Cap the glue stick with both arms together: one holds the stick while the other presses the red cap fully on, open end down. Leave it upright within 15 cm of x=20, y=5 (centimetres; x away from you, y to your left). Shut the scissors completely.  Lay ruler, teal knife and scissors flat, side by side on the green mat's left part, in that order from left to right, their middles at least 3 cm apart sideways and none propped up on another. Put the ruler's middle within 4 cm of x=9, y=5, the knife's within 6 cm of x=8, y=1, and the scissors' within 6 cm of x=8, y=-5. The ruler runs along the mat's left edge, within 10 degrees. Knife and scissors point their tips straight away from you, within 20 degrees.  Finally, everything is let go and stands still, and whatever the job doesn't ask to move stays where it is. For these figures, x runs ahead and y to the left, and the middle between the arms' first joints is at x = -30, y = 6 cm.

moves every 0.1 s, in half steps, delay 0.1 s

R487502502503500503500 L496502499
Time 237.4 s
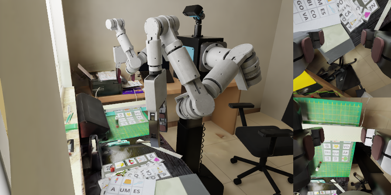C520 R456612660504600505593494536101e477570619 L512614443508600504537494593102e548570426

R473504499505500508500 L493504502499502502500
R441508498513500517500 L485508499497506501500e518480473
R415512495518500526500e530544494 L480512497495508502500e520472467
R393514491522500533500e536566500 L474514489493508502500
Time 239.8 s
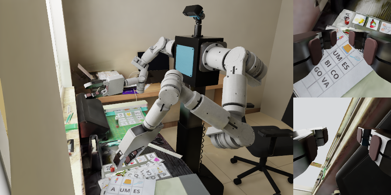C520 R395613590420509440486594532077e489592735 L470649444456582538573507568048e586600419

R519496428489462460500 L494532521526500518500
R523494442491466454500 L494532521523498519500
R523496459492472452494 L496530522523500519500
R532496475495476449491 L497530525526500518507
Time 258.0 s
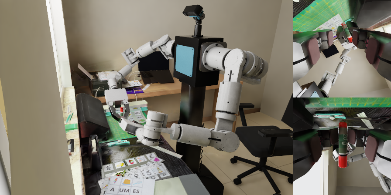C520 R456651560527541413596497528024e471584720 L471640527479535591415448500066e577613436

R470556549498508499500 L514526497451540531500
R473552546498508499500 L522526499451540531506
R480546533501506498500 L526522503451540531510
R485540524500504500500 L532524505451540531509
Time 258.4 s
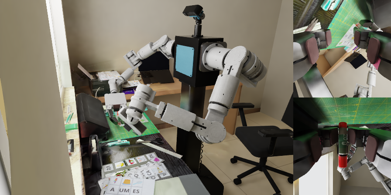C520 R450662569522540411597497523024e476588723 L476647526493564577434439544075e562601433

R491534512 L539522510449540528500
R499534504 L545520512448538526505
R502526501 L548518513448536521500
R502518501 L551520516447534517500
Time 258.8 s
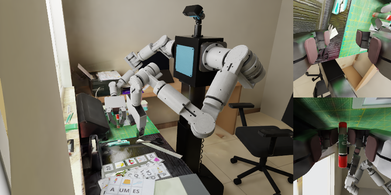C520 R449669570521540411598498522024e477591723 L485652527497588548462455581074e550592438

R500514500 L553518519447534513500
R500512500e509518493 L556518520444534507505
R502508501e508516495 L550516520450530503500e427488633
L544516518456524499500e451514648
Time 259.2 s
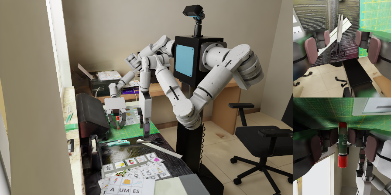C520 R449670570521540411598498522024e478593722 L496656530498600509486490599073e536586453

L530524522479512499500
L510530514
L503520499e515532518
L504506501e507520515
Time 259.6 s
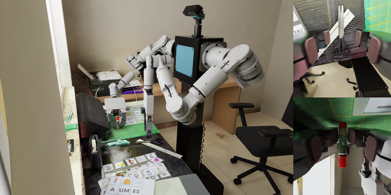C520 R449670570521539410598498522024e479594722 L500662531499600500491500600072e532590467

L505502504
hold
hold
hold
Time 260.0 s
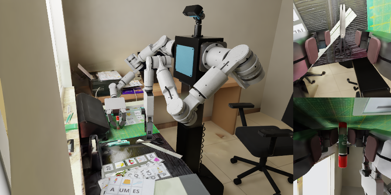C520 R449670570521539410598498522024e479594722 L500662532499600500491500600072e533592468

L500500500501500498506
hold
hold
hold
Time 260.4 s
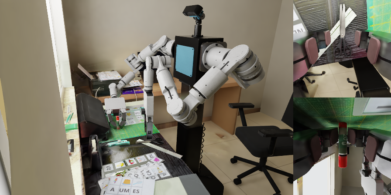C520 R449670570521539410598498522024e479594722 L500662532500600500491500600074e533592468

hold
hold
hold
L500500500500500500505
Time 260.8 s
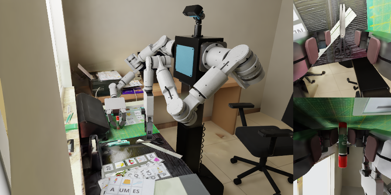C520 R449670570521539410598498522024e479594722 L500662532500600500491500600077e533592468

hold
hold
hold
hold
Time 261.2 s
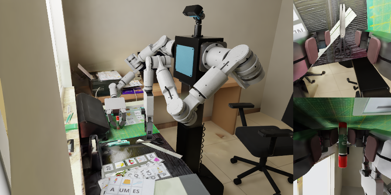C520 R449670570521539410598498522024e479594722 L500662532500600500491500600078e533592468

hold
hold
hold
hold
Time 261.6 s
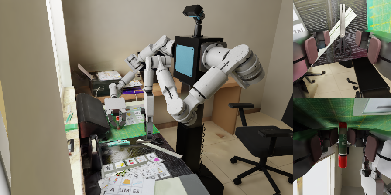C520 R449670570521539410598498522024e479594722 L500662532500600500491500600078e533592468

hold
hold
L500500500500500500506
hold
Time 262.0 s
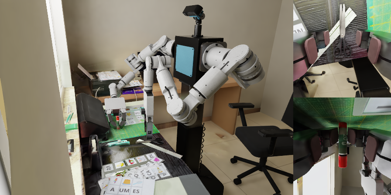C520 R449670570521539410598498522024e479594722 L500662532500600500491500600077e533592468

hold
hold
hold
hold
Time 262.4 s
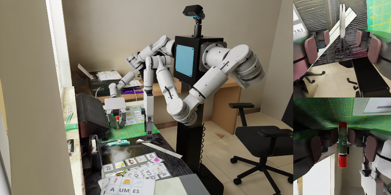C520 R449670570521539410598498522024e479594722 L500662532500600500491500600074e533592468

hold
L500500500500500500505
hold
hold
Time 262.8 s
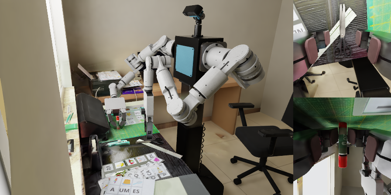C520 R449670570521539410598498522024e479594722 L500662532500600500491500600073e533592468

hold
hold
hold
hold
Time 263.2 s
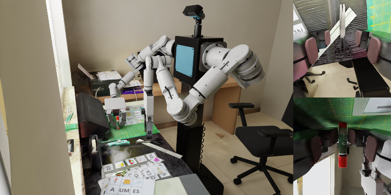C520 R449670570521539410598498522024e479594722 L500662532500600500491500600072e533592468

L500500500500500500505
hold
hold
hold
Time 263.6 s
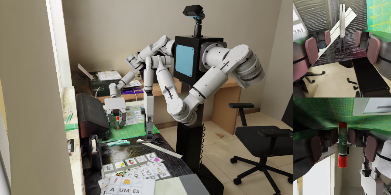C520 R449670570521539410598498522024e479594722 L500662532500600500491500600074e533592468

hold
hold
hold
hold
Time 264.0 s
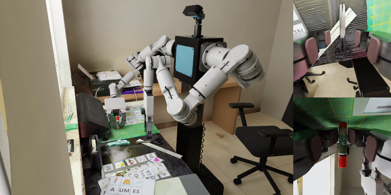C520 R449670570521539410598498522024e479594722 L500662532500600500491500600076e533592468

hold
hold
hold
hold
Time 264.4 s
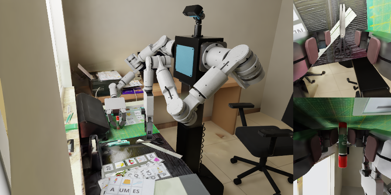C520 R449670570521539410598498522024e479594722 L500662532500600500491500600078e533592468

hold
R498500499500500500523 L499508502500500500461
R500498500500500500523 L499518502500502500464
R500498500500500500507 L500534500500502500513e525546524
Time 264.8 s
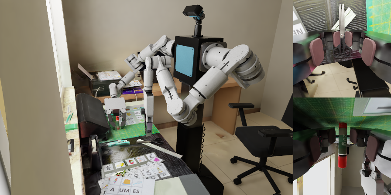C520 R449671570521540411598498522047e479594722 L500663533500600501492499600039e535594469

L501546498e535562532
R497494508 L517542506
R496488518 L526530505500500500507
R492476535 L525518503e529542525
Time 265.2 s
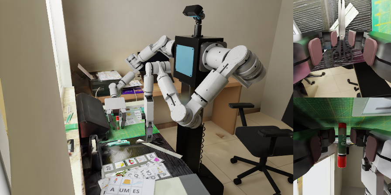C520 R449670572521540411598498522047e479593723 L502671532500600500492500600039e540602473

R489468549 L523510502e529542536
R488474540 L516504508
R492482527 L505502504501500498509
R495492513 Le507510517
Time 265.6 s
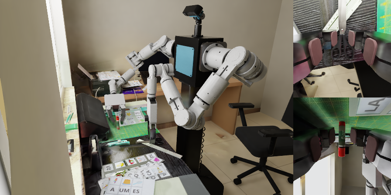C520 R447665580521540411598498522046e480589728 L505673533500600500492500600039e544608476

R499498504e504506499 Le507510517
hold
L500500500500500500508
hold
